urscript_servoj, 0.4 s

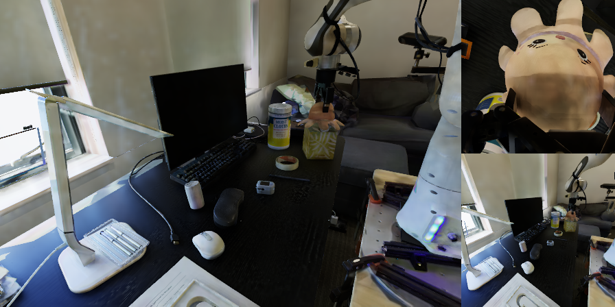R joints -17 9 -31 -125 7 133 -85, 371 -402 209, 0 1 -100, -55 84 1, 84. Camera 165 633 482, 50 -76 -43, -85 -53 -4
servoj([-0.3047, 0.1533, -0.5342, -2.1886, 0.1283, 2.3141, -1.4816])
rq_move(12)

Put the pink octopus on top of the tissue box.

servoj([-0.3001, 0.1517, -0.5380, -2.1876, 0.1276, 2.3115, -1.4810])
rq_move(0)
